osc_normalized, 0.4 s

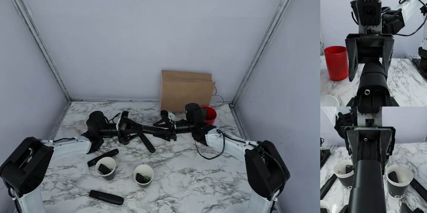R 350 -27 232, 0 98 -20, 100 -1 -4, 51. L 344 41 238, -1 -100 1, -100 1 6, 35. Camera -88 -29 853, 68 -2 -73, -1 -100 2

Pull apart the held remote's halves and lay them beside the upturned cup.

[0.000, 0.010, 0.017, 0.003, -0.018, 0.000, -0.10, 0.000, 0.000, 0.000, 0.000, 0.000, 0.000, 1.00]
